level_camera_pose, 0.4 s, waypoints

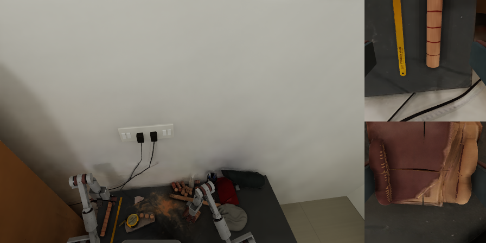R 99 1244 416, -2 100 1, 60 0 80, 74. L -414 1163 445, 0 100 0, -100 0 -1, 78. Camera 1275, 2 72 70, 100 -2 0
R525811354498600501560500580074 L397791361500600500400500499078

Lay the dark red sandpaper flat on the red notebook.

R549791354490599513579499561068 L397791361500600500400500500078
